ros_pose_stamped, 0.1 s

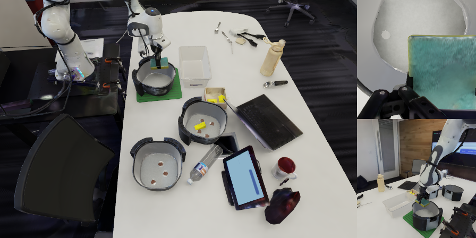R 458 12 177, 1 2 -100, 8 100 2, 71. Camera 443 -1034 1120, 7 55 -83, 99 -13 0
pose: {position: {x: 0.4583, y: 0.0123, z: 0.1771}, orientation: {x: 0.039, y: 0.999, z: 0.010, w: 0.007}}
gripper: {position: 0.0706}

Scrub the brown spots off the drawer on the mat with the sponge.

pose: {position: {x: 0.4467, y: 0.0088, z: 0.1809}, orientation: {x: 0.047, y: 0.999, z: 0.000, w: -0.001}}
gripper: {position: 0.0307}
